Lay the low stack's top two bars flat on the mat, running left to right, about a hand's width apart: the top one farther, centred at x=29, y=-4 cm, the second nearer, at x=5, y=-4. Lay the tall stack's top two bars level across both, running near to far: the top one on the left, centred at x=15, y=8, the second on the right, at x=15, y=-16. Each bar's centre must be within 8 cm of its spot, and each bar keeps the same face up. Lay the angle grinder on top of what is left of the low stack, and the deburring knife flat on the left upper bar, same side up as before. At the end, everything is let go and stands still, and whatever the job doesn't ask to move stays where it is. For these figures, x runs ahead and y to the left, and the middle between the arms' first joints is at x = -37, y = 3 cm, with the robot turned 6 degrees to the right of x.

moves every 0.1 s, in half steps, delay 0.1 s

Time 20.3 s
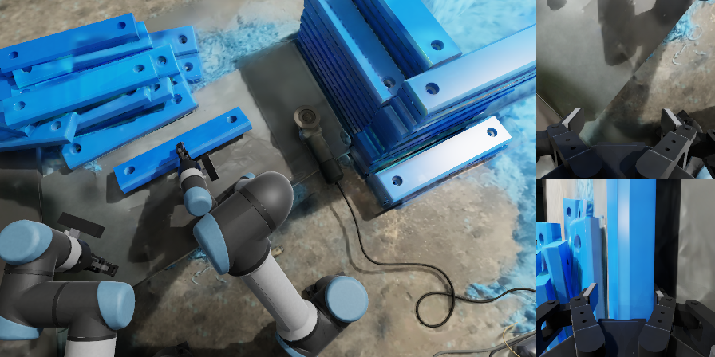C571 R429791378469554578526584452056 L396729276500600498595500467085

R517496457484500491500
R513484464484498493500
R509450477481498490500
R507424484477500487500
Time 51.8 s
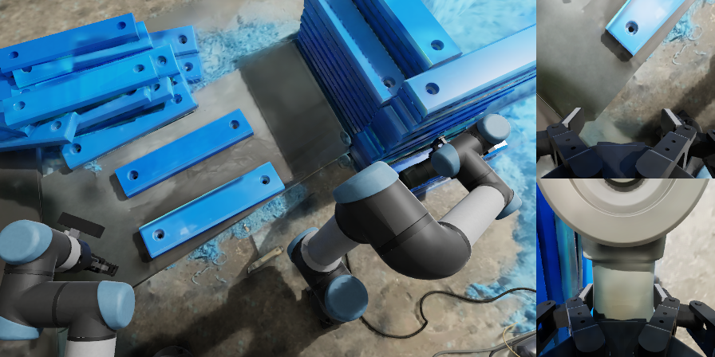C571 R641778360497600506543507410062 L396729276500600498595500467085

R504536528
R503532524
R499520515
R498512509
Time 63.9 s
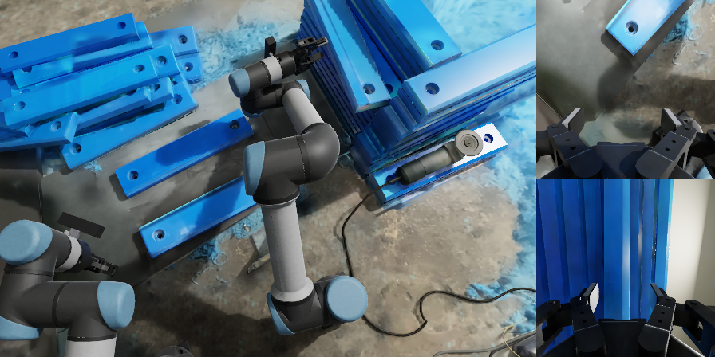C571 R545732440589503546503400501056 L396729276500600498595500467085

R500512500
R500506500
R500504500
hold
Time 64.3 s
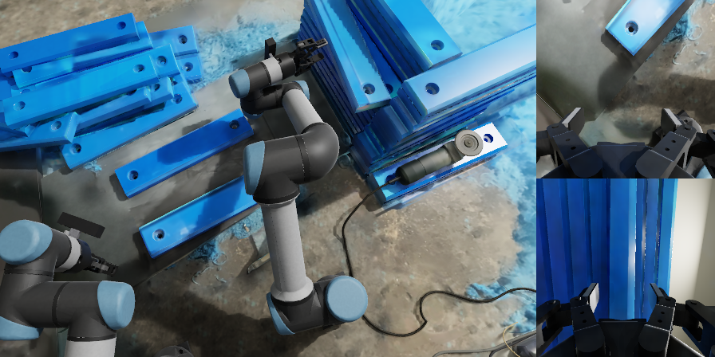C571 R545733440589504546503400502056 L396729276500600498595500467085

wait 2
R509500504
R521500510
R534500517
R544500521
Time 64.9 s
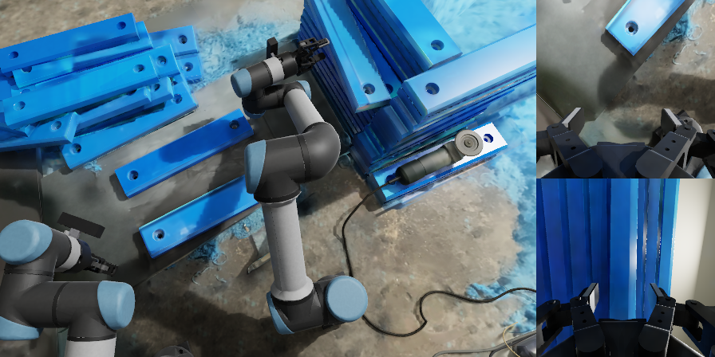C571 R547734441589504546503400502056 L396729276500600498595500467085

R539498520
R532498517
R521498512
R519500510
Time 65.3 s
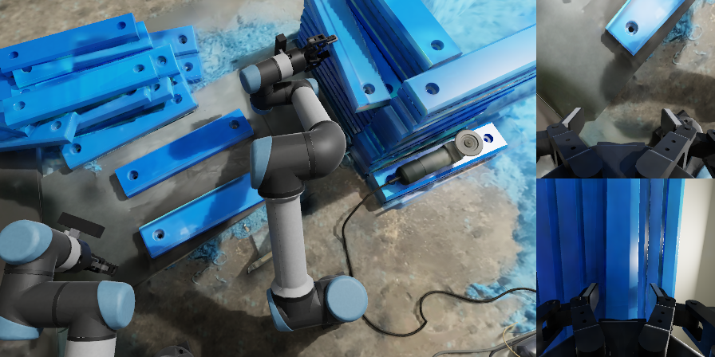C571 R553734444589504546503400502056 L396729276500600498595500467085

R511498506
R507498505
hold
hold
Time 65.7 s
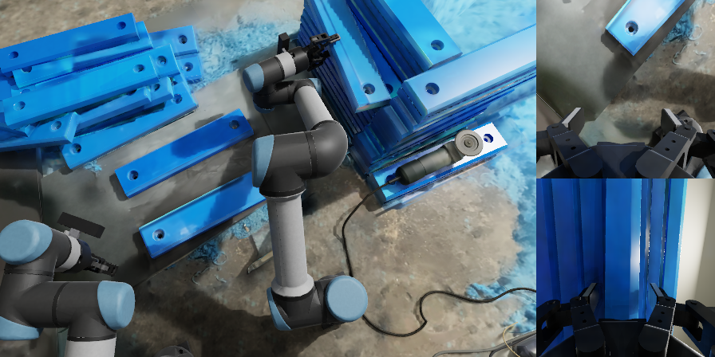C571 R555734445589504546503400502056 L396729276500600498595500467085

R500498502500498500460
R500498502500498500460
R500494500500500500460
R502490498500500500460
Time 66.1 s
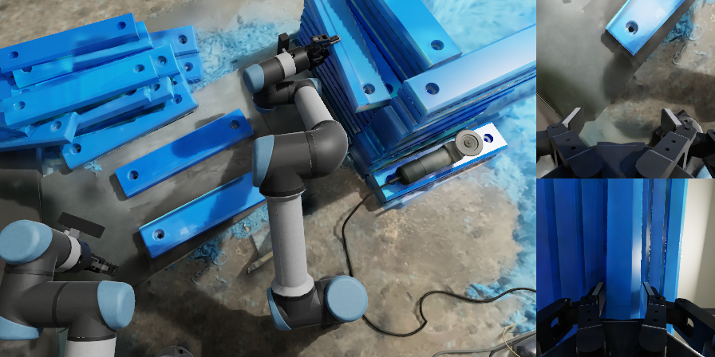C571 R555734445588504547503400502036 L396729276500600498595500467085

R500480500499500504468
R498468502497498507468
R495440505493498514468
R493416508492496518490
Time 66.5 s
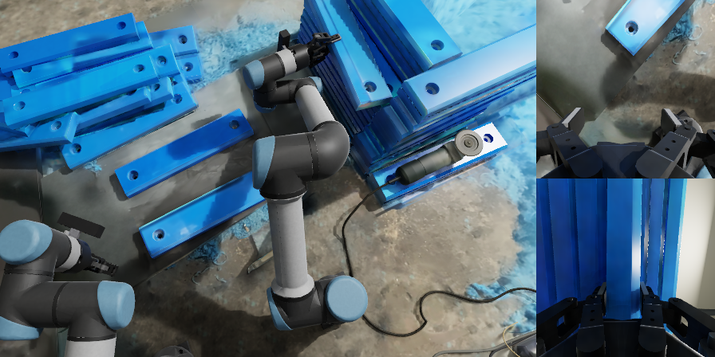C571 R555731446588507547506400504031 L396729276500600498595500467085

R495418505494496518490
R496434501499496513490
R499462496
R499472496
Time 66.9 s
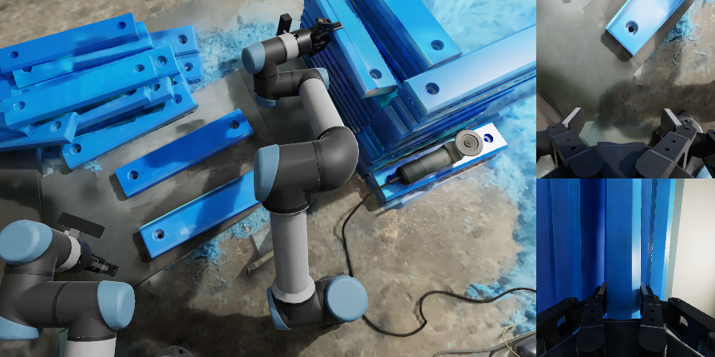C571 R554722447586518548515402510031 L396729276500600498595500467085

R501482496
R501482496
R501482494
R501482494
R501486496
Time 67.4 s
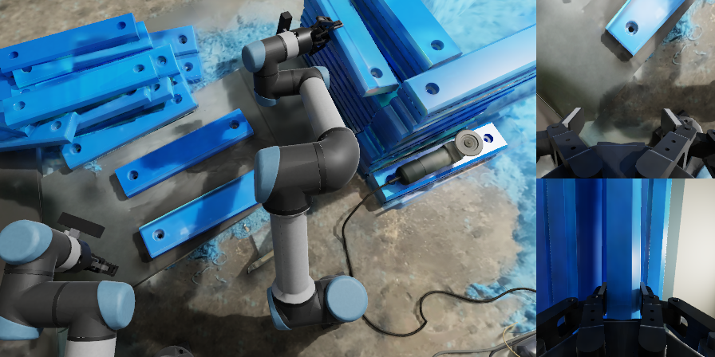C571 R554720447586518548516402510031 L396729276500600498595500467085

R500490498
R500494498
R500494498
R500496500
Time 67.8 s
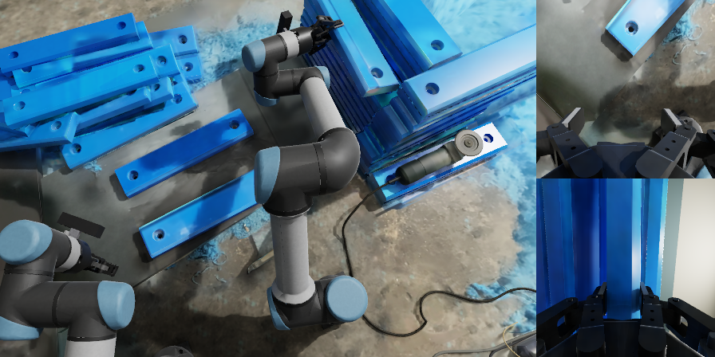C571 R554719447586518548516402509031 L396729276500600498595500467085

hold
hold
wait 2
R490500492498500502490 L495496487500496500500
R478500484497500507490 L490492474500490500500
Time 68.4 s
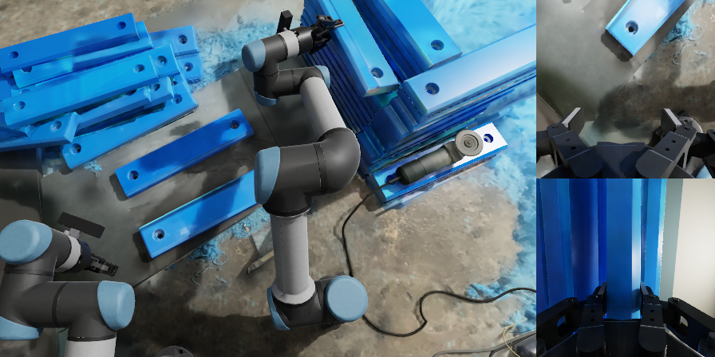C571 R554719447586518548516402509031 L396729276500600498595500468085

R451498462495498515490 L478478435500476500500
R428500444495496522490 L470470408500466500500
R398500420492496530490 L458458374500454500500
R382502411491494535490 L453454361500448500500
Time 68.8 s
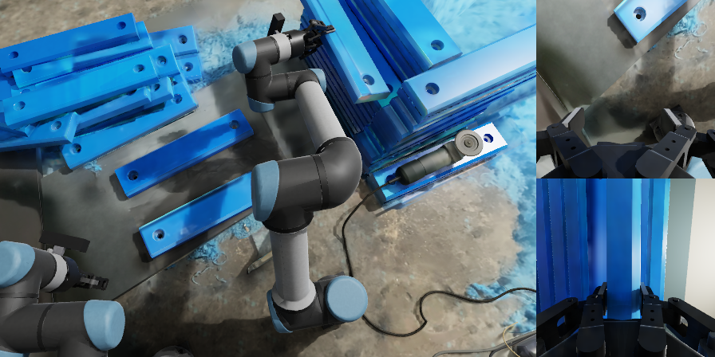C571 R545718439583528549526404512031 L392725263500600497599500483085

R372506401491494535490 L454454365500450500500
R374512401490494531490 L459460380500456500500
R374520401493496524490 L472472418502470500500
R376524402495496522490 L482480445502478500500
